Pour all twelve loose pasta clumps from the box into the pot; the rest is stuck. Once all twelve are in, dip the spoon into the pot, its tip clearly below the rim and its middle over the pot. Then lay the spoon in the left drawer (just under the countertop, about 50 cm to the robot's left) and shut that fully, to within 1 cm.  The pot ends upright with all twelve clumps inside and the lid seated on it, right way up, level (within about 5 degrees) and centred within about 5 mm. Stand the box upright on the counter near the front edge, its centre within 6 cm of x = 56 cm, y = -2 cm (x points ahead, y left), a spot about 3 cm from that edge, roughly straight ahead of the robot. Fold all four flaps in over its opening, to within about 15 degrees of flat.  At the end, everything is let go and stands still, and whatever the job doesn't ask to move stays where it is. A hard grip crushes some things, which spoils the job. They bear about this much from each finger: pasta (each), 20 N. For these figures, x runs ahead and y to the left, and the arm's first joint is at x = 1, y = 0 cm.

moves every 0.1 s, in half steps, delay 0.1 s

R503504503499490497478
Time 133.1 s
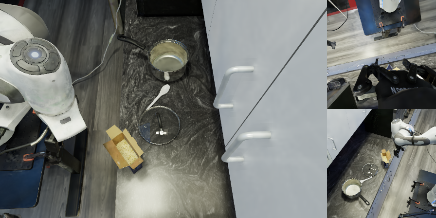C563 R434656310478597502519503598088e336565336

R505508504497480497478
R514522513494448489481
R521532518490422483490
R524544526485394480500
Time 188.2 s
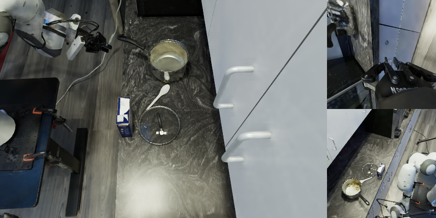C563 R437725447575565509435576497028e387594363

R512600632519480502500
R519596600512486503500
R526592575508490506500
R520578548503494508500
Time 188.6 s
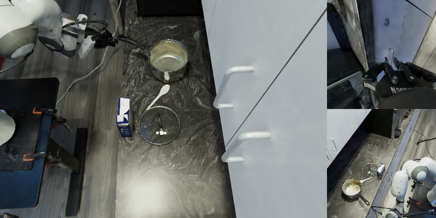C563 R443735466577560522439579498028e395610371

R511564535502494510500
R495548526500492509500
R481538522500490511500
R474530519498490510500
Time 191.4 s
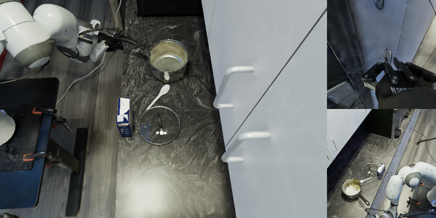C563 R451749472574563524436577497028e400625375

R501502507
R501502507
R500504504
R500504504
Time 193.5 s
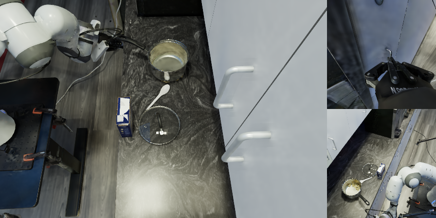C563 R451750473574562525436577497007e400626376

hold
R493498497
R486498498
R462498496
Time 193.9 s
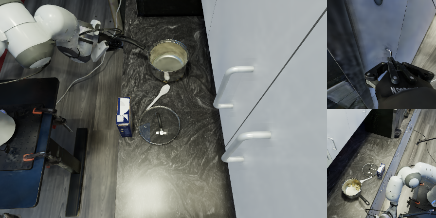C563 R451750473574562525436577498007e400626376

R441498496
R404498495
R372498493
R346498491
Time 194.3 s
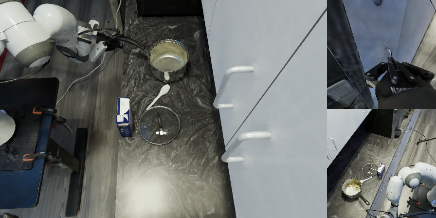C563 R447750473574562525436577499007e399625377

R333498492
R327496491
R327496491
R331496491
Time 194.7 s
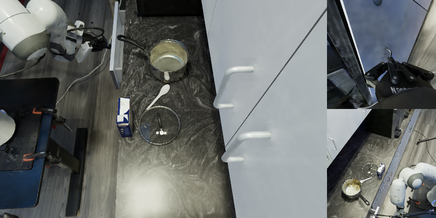C563 R429750473575561525437577499007e396621380

R338496491
R355496492
R372496493
R402496494
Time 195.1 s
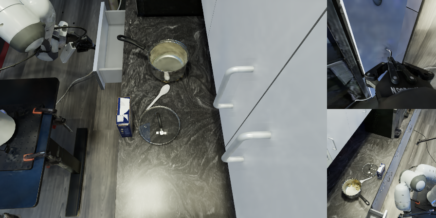C563 R410750472575561525437577499007e392619385

R425496495
R451496496
R467496496
R475496498e487492510
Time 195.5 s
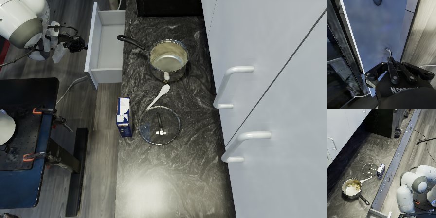C563 R402750472574562526436577499007e389618388

R476496496
R477496497
R479496497
R486496496
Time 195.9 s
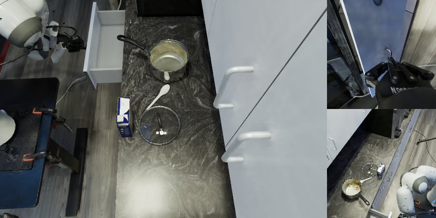C563 R400750472574562525436577499007e389618388

R495496498
R503496497
R510496498
R510496498
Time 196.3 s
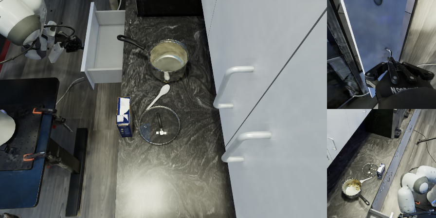C563 R397750472573563525435576498007e388617389

R510496498
R510496498
R510496498
R510496498
R510496498
R510496498
R510496498499500497523
R510496498499500497523
R510496498499500497522
R503502497498498499513
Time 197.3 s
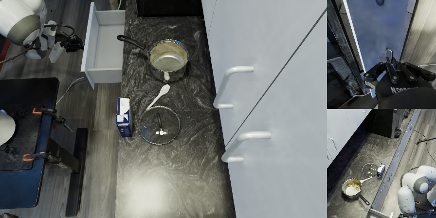C563 R398749472574562525436577499020e388617389

R497508497497498501505
R496508498
R497508501
R497508501
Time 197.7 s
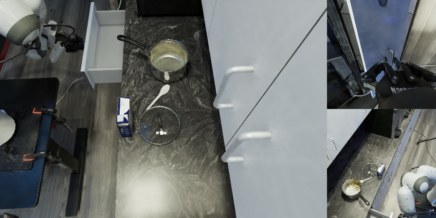C563 R399749471574562525437577497030e388616389

R497508501
R497508501
R497506503
R497506503
R492502499
R485496494
R472480479505502509500
R460462462506506516500
R455428430518516543500
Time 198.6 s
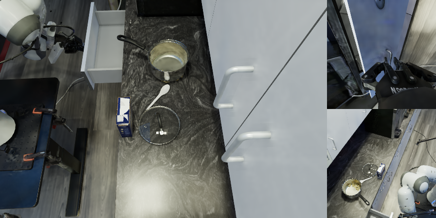C563 R397749470573563525435576497030e388615386

R454398401525526568500
R477378374528532580500
R499368353525536581500
R526378343519538570500
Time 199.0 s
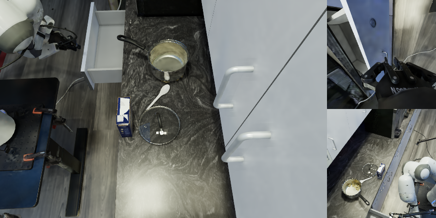C563 R390739460551582526414550512030e392604368

R538390346511536559500
R561404357500532544500e385376385
R580412369494530532500e375390423
R600416378488528523500
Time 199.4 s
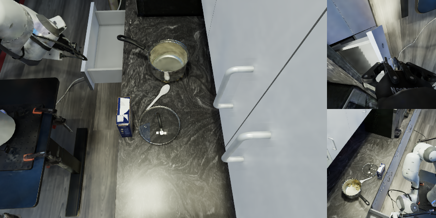C563 R398724439526594524407518531030e385588340

R610418380484526517500
R614424380483524514500
R617430379485522515500
R619440380484522517500
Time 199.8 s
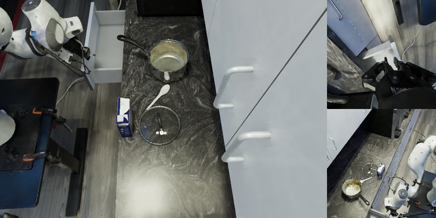C563 R414713424518597517410510542030e374579330

R623442390486520518500e488510429
R630442404490518517500e505522439
R632442414492516518500
R637444418495514517500
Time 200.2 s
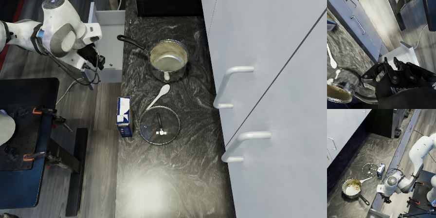C563 R436705403513599505415508552030e370579319

R640448420497514516500
R646454422498512514500
R648460428500510515500
R652464434500508515500
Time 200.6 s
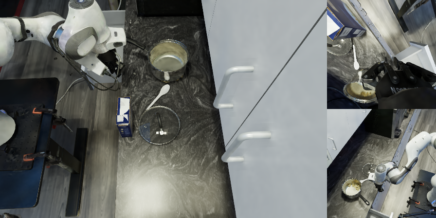C563 R455698390509600502418506557030e373582314

R656466440501508513500e577560510
R654470444501508513500e581566520
R653474445501506513500
R627496460501506512500
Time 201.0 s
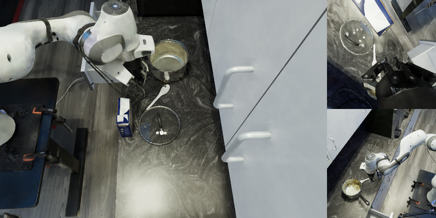C563 R481692375505600500421504561030e382591313

R604518474503504512500
R563550491504502511500
R536570503503502508500
R518564508502500505500
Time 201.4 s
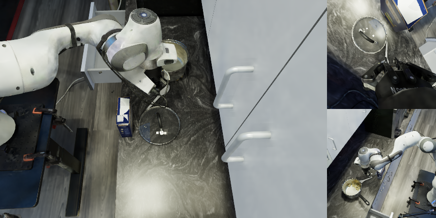C563 R494694369502600500422502563030e390599315

R514550508
R516524507
R519508506e510504517
R519498506e507500518
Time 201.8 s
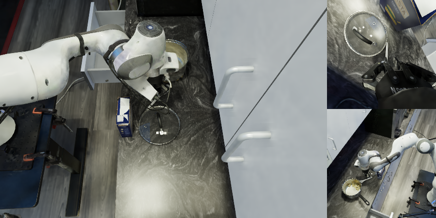C563 R494703369498600502422498563030e394604314

R519494506
R516492507
R515492506
R511494505
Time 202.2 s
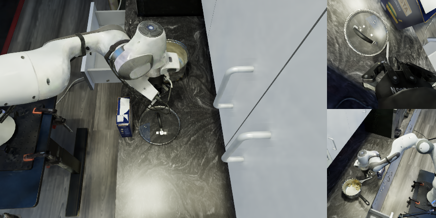C563 R496704370499600501422499563030e394604315

R505496502
R502496501
R499496497
R496496498
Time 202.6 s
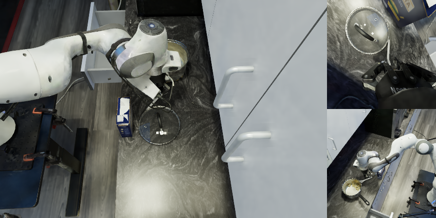C563 R497703371500600501422500563030e395605316

R495498498
R496500500
R496500500
R496502500
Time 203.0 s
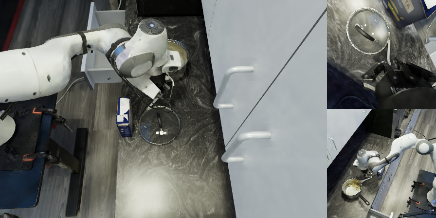C563 R497703370500600501422500563030e395604316

R496502500
R496502500
R496502500
R496508500
R497512501
R498528499
R502542501
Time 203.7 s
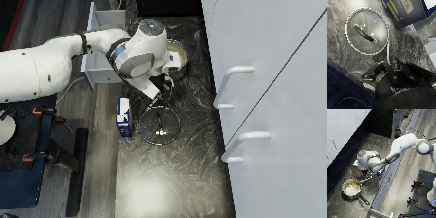C563 R496704370500600501422499563030e395604316

R503558503
R504568506
R508564508
R509556509
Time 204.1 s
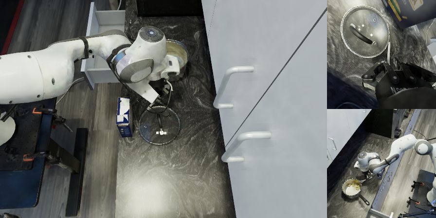C563 R495710369499600501422499563030e396606317

R512540507
R512530507
R513520506
R513514506
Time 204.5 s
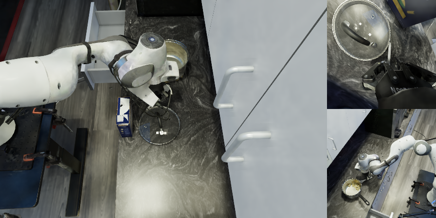C563 R495715370498600501422498562030e397608316

R513512506
R513512506
R510512507
R508508508
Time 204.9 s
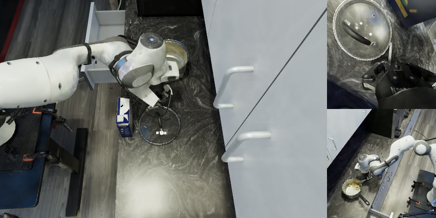C563 R496716370500600500421500562030e397608316

R508502506
R507498505
R503498503
hold
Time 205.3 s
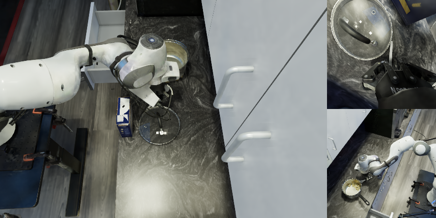C563 R497717370501600501422500563030e398610316

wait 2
R497498497
R497498497
R497498497
R497498497
R497498497
R497498497
R497498497499500502470
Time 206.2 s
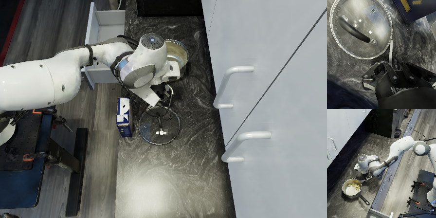C563 R497717371501600501422500563030e398610316

R497498497499500502470
R498498499499500502473
R498500499500500500482
R500500500500500500490
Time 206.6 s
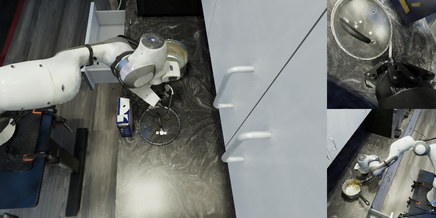C563 R497717370500600501422500563010e398610316

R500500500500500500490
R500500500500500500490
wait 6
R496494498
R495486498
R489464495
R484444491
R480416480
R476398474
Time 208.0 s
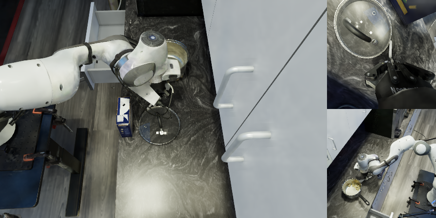C563 R497713370500600501422500563010e397609316

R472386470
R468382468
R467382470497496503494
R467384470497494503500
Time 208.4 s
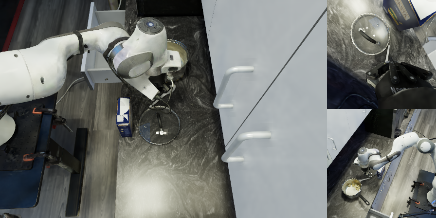C563 R497697367501600501423500564000e392602314

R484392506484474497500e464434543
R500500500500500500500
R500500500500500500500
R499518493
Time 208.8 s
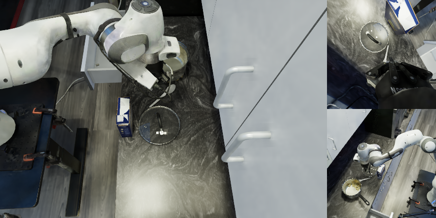C563 R495685366502600498421503561000e388596316

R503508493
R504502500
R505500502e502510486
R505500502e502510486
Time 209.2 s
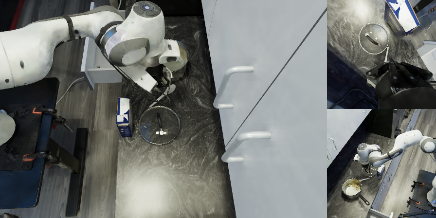C563 R495686365501600497422502562000e389596316

R507506505505502498526
R508514506505502498526
R511532514504506500523
R514548522503510499514
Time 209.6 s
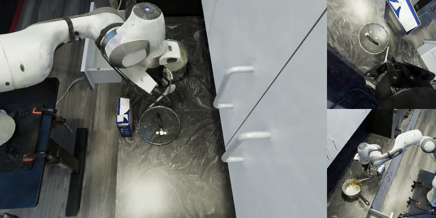C563 R495687365501600499422501563015e389597315

R521568527503514499506
R527582532503516499500
R530590531501516498500
R532590527501514498500
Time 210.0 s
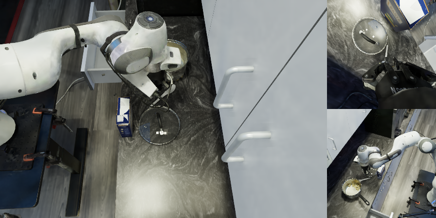C563 R496693367500600502425498566026e391600315

R527586518499510497500
R523580512497508497500
R520574509497506497500
R517568505497504497500
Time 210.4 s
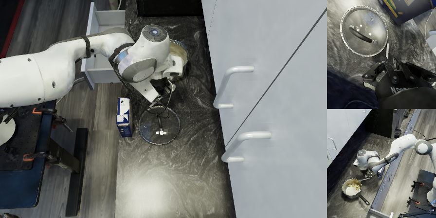C563 R498707371499600504429496571026e396607316

R515554505e519524517
R514542502495502496500e516518518
R514528504495500496500
R511516505495500498500
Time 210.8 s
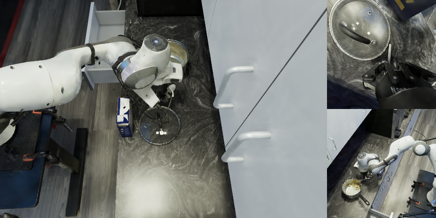C563 R499715371499600505430496571026e398611316

R511510505
R512508503
R510508502
R508508501
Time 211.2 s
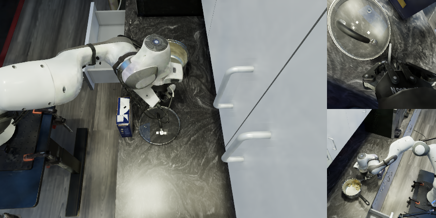C563 R499716371500600505430497571026e399611317

R508510501
R508508501
R506506501
R504504500
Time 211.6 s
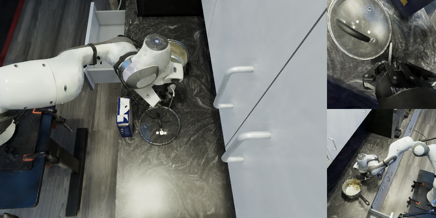C563 R500716371500600503430498571026e399611318

hold
hold
hold
R496500498
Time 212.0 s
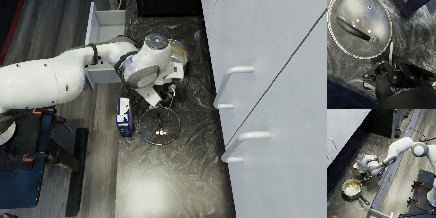C563 R501717372501600503430499571026e400612318

R496500498
R496500498
R496500498
R496500498
R496500498
R496500498500500500474
R496502498500500500474
R496502500500500500477
R496502500500500500486
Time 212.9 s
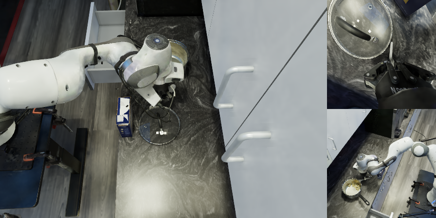C563 R501717371501600502430499571011e400612318

R496502500500500500490
R496502500500500500490
R495496498500500500490
R493490497
R487472494
R483454490
R479426484
R477402479
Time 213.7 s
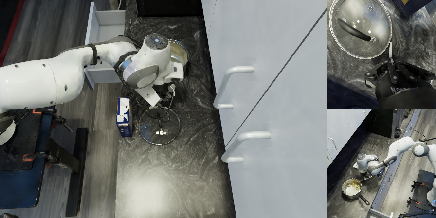C563 R500716371501600503430499571009e399611318

R476382474
R475370473
R473366473
R473366473
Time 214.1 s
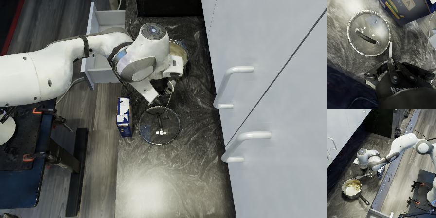C563 R500701367502600502431500573009e394604316

R482370496492478499490
R492374523481462494490e468438553
R511394575459434493490e499460600
R528410615439412490490
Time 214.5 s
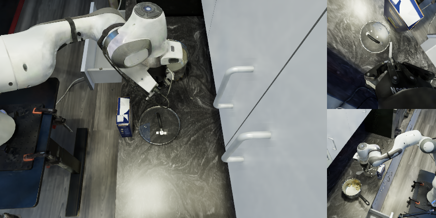C563 R499684366504600497425505566009e390597319

R544440638424400493490
R553466646421398496490
R554494629428410501490
R557516608438424506490
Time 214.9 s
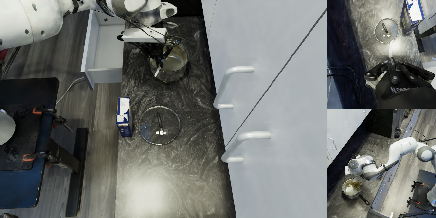C563 R502676386519592465405526518009e394597339

R552540580453442508490
R548554560464454508490
R537564540479470508490
R527566527488482508490
